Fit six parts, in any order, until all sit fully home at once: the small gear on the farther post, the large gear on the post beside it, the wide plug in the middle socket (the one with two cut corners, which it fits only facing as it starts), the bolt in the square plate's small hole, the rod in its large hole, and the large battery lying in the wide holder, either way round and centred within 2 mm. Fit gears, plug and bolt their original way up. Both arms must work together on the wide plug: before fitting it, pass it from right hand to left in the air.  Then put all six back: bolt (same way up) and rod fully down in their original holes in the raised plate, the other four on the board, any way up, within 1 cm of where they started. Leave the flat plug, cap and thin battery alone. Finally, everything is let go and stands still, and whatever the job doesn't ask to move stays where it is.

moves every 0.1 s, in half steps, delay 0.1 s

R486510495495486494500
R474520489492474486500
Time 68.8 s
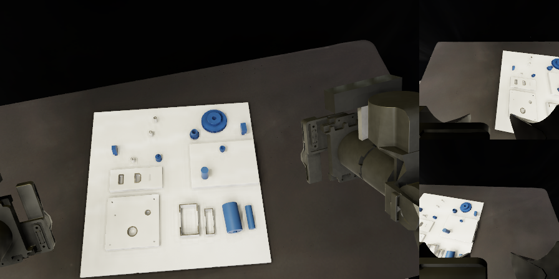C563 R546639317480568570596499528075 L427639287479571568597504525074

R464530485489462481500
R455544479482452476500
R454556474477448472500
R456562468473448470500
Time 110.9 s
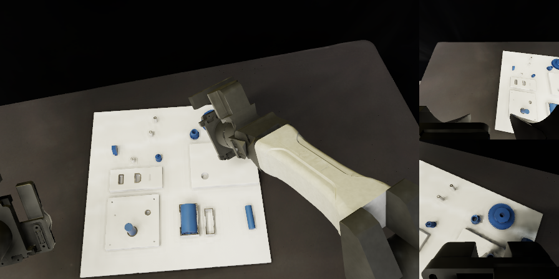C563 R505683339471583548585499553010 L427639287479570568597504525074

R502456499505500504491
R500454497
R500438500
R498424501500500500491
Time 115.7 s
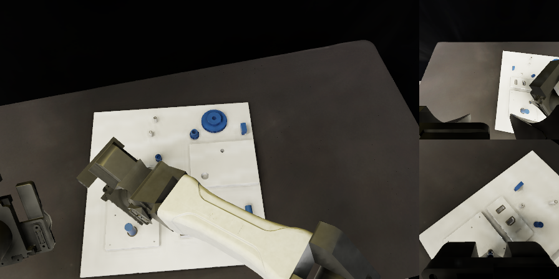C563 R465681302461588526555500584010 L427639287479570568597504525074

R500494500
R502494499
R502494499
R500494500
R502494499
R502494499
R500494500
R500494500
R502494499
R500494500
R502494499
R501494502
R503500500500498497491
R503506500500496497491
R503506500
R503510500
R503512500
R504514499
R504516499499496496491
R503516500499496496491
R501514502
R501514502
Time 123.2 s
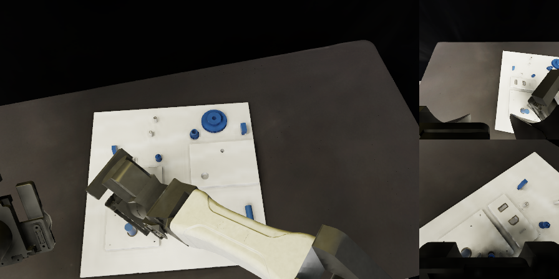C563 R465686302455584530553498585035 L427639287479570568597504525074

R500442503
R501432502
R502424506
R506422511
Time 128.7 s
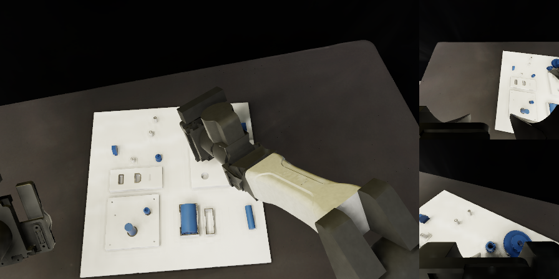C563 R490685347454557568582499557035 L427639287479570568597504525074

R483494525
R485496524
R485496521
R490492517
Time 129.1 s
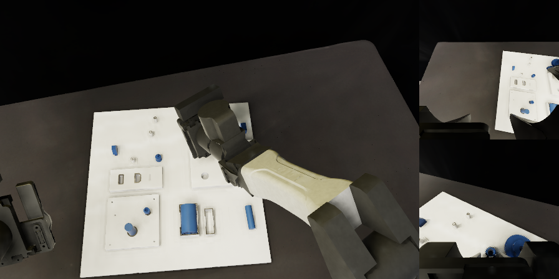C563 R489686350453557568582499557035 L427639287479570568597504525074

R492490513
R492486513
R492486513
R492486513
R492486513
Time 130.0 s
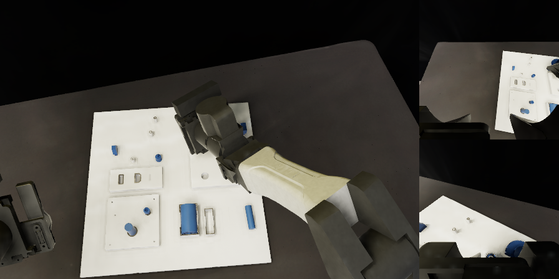C563 R487685352453555569582499557035 L427639287479570568597504525074

hold
hold
hold
R500500500500500500465
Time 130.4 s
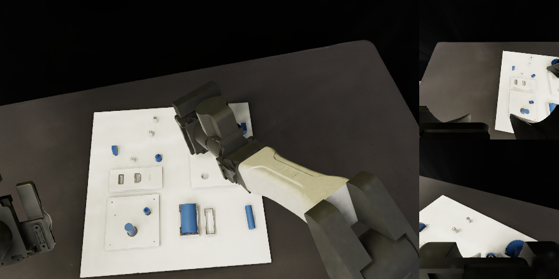C563 R487685352453555569582499557035 L427639287479570568597504525074

R500500500500500500465
R500500500500500500480
R500500500500500500488
R501500502500500500488
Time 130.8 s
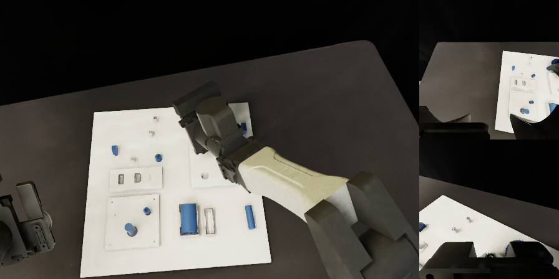C563 R487685352453555569582499557013 L427639287479570568597504525074

R500500500500500500488
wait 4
R500482500
R501466502
R500450500
R504442495
R508434491
R509424488
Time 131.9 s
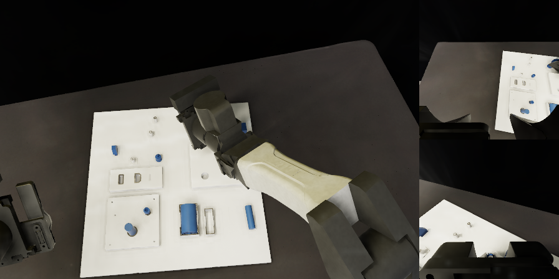C563 R486682353453555569582499557013 L427639287479570568597504525074

R507410490
R506402491
R491414494
R478430497502498499490
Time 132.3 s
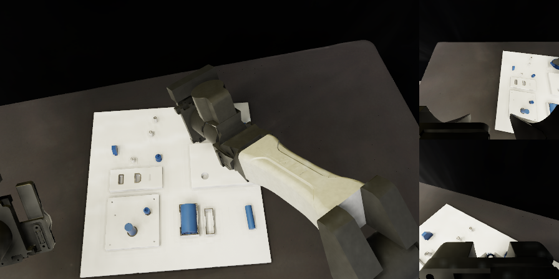C563 R486674354453555569582499557013 L427639287479570568597504525074

R461450501502496499490
R451472501499494498490
R443502497498492497490
R447530492492492493490
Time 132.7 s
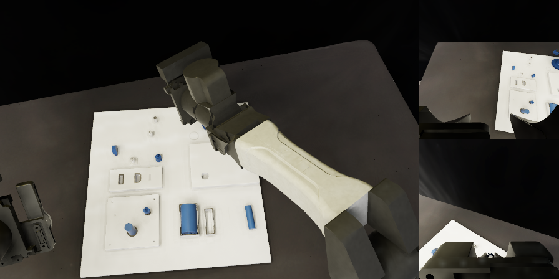C563 R479662359449548571581499558013 L427639287479570568597504525074

R453542490488492491490
R455534493491494492490
R453522497494492495490
R452518496496492495490
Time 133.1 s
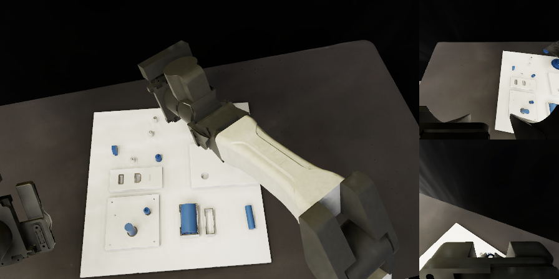C563 R471665361447549569579499561013 L427639287479570568597504525074

R455528493496494495490
R460542490494494495490
R474542485492496493490
R486544485492498493490
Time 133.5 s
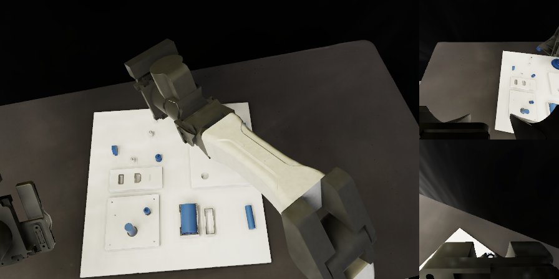C563 R465667363445548569578499563013 L427639287479570568597504525074

R495540484492498493490
R496536485495498494490
R495538484496498495490
R496542485496498495490
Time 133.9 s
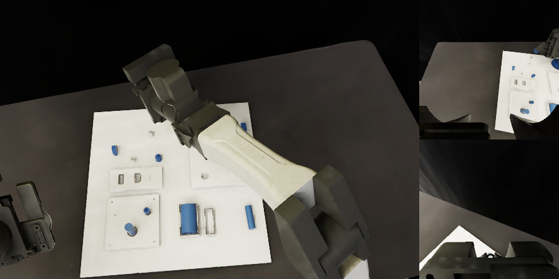C563 R464670363445549568578499563013 L427639287479570568597504525074

R496544485
R497548482496498495490
R499552481495498494490
R499548481495498494490
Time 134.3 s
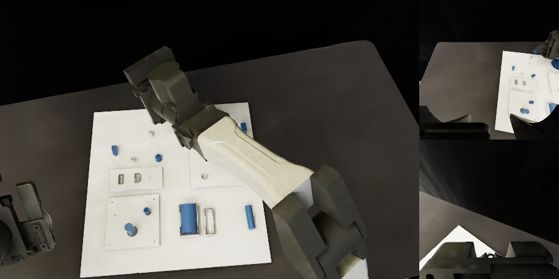C563 R464672363445549568578499563013 L427639287479570568597504525074

R497538482496498495490
R497532482496498495490
R498530484
R498528484496498495490
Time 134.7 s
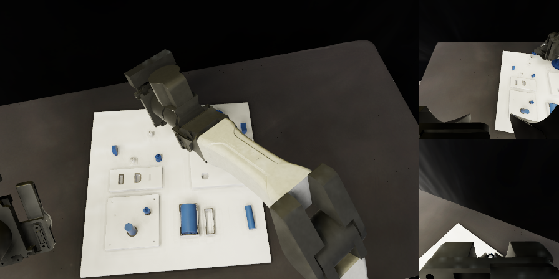C563 R464674363445549568578499563013 L427639287479570568597504525074

R497530482496498495490
R498528484496500495490
R496518488
R496506495
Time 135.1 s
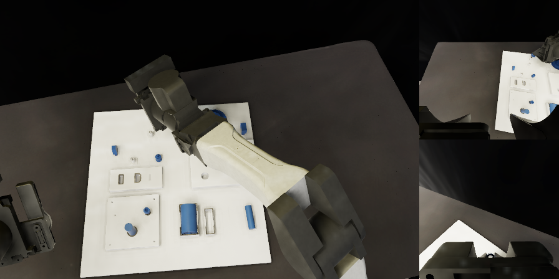C563 R464677361445551566577499564013 L427639287479570568597504525074

hold
R505498504
R506498505
R506498505
R506498505
R505498504
R505498504
R505498504
R505498504
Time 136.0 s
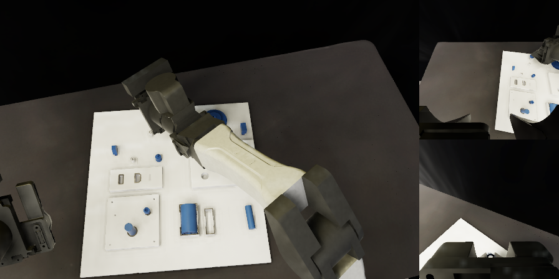C563 R463678360445552566577499564013 L427639287479570568597504525074

R502498503
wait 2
R502496503
R504496505
R505496506
R505496506
R505496506
R505496506
R504496505
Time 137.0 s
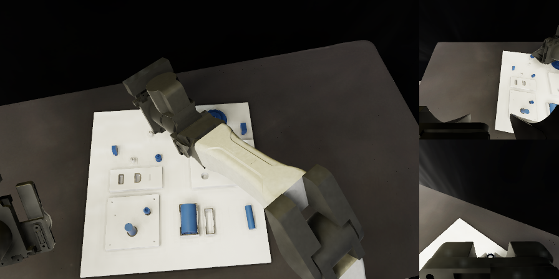C563 R463678361446552566577499564013 L427639287479570568597504525074

R500496503
R500496503
R498496501
R497496500
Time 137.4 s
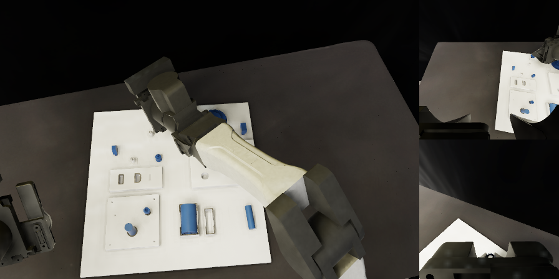C563 R464678361446552567577499564013 L427639287479570568597504525074

R497496500
R497496500
R497496500
R498496501
R498496501
R498496501
R498496501
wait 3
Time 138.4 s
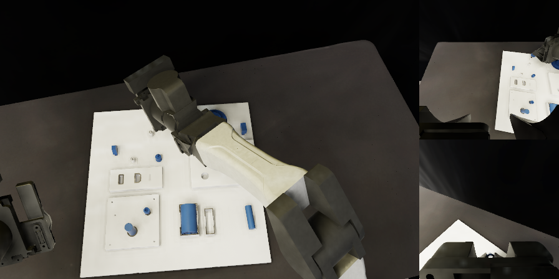C563 R464677362446551567577498564013 L427639287479570568597504525074

R500504497
R500504497
R500504497
hold
R500504497
R500504497
R500504497
hold
R500508497497502502490
R499512496495504504490
R499514496495504504490
R499518496494504502490
R499520496494504502490
R499524496494502502490
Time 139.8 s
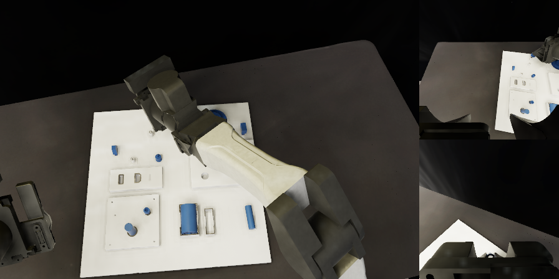C563 R464677361446551567577499564013 L427639287479570568597504525074

R499524496494502502490
R499520496494502502490
R500520497
R500520497
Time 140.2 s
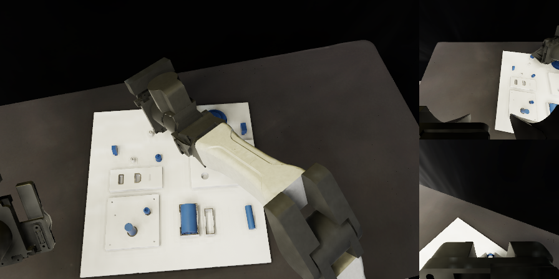C563 R464679361446552566577499564013 L427639287479570568597504525074

R500520497
R502522496496504501490
R500522497496504501490
R499526498494504499490
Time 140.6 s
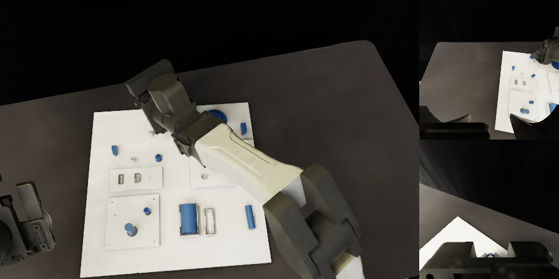C563 R464680361446553566577500564013 L427639287479570568597504525074

R499526498494504499490
R498524501494504499490
R498518501
R498514501
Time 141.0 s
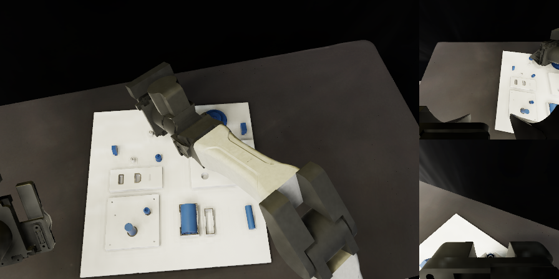C563 R464684361447555565577500564013 L427639287479570568597504525074

R498508501
R498504501
hold
hold
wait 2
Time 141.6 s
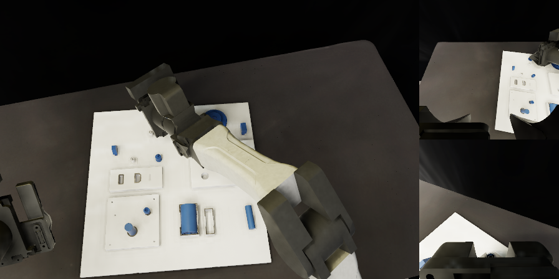C563 R464685361447555564577500564013 L427639287479570568597504525074

hold
R500502500498502501523
R500502500498500501523
R500502500500500500522
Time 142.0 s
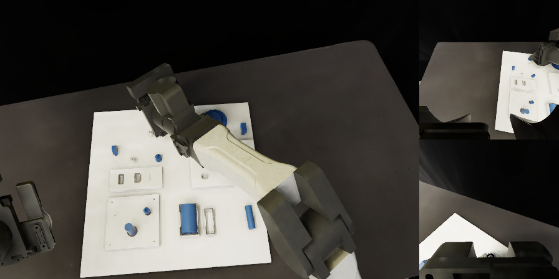C563 R463685361447555564578502563034 L427639287479570568597504525074

hold
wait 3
R500482500
R501464502
R500448500
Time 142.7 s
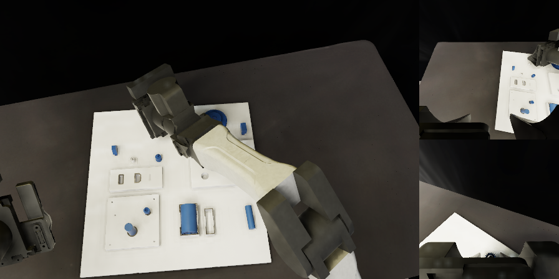C563 R464685361447556564578502563036 L427639287479570568597504525074

R498434501
R500426500
R503420498
R520426497
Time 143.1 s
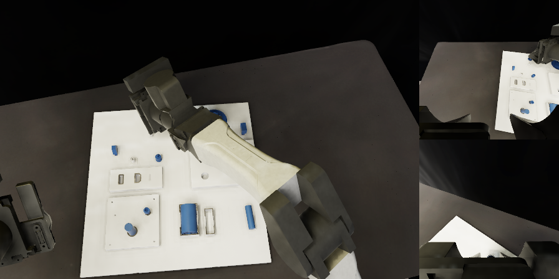C563 R463681361448557564578502563036 L427639287479570568597504525074

R536430495504502502500
R555432497504506502500
R568434497504510502500
R573438498506510501517
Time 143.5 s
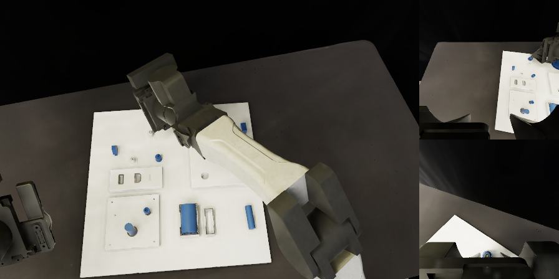C563 R467679361450558564579502561036 L427639287479570568597504525074

R573446498506510501517
R576452496506510501508
R579452499508510501500
R586450501510512503500
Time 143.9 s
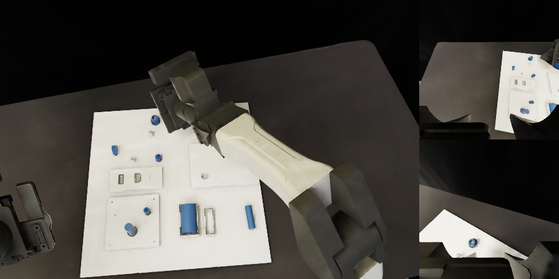C563 R479678360455562564582501557052 L427639287479570568597504525074

R586444506512512503500
R564438510516510505500
R553442511518508504500
R544448509518506504500
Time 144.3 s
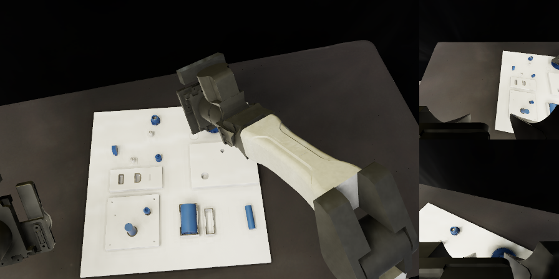C563 R493679360461564566586501550052 L427639287479570568597504525074

R539456506517504503500
R528466504515502504500
R519470509517500503500
R514470509518500504500
